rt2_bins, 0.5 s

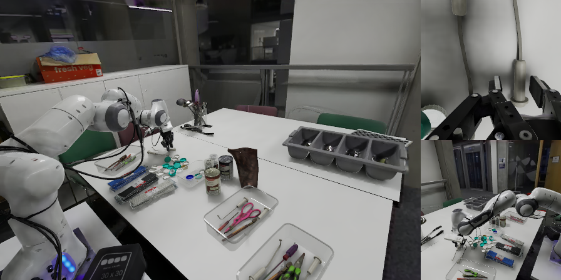R 720 389 27, 13 6 -99, 90 42 14, 40. Camera 27 -674 627, 65 64 -41, 68 -73 -7

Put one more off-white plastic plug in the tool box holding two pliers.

0 128 128 127 128 127 128 138
